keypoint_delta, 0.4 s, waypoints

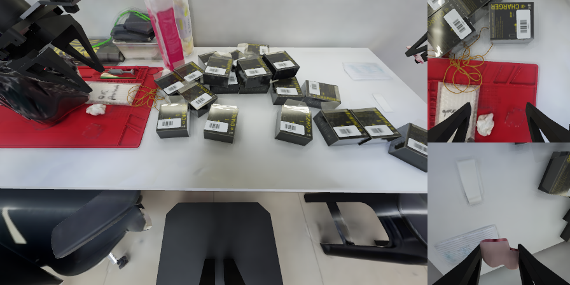R 499 184 349, -33 93 16, -94 -34 7, 40. L -246 170 247, 37 93 0, 5 -2 -100, 64. Base. Camera 299, 0 87 49, 100 0 0

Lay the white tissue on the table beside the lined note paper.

R524539504550497502553524505 L484514505477508497473507506 B500500500
